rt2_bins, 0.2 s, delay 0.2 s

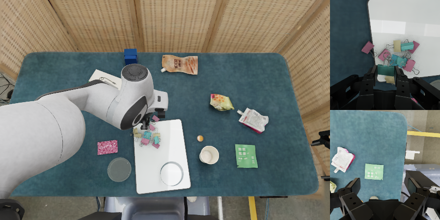R 299 -485 302, 0 0 -100, -100 -8 0, 85. L 463 39 97, -10 -4 -99, -99 -2 10, 30. Camera 218 -25 869, 36 -1 -93, 3 -100 2

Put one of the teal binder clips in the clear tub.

0 128 128 128 128 128 128 0 85 101 127 129 126 128 255
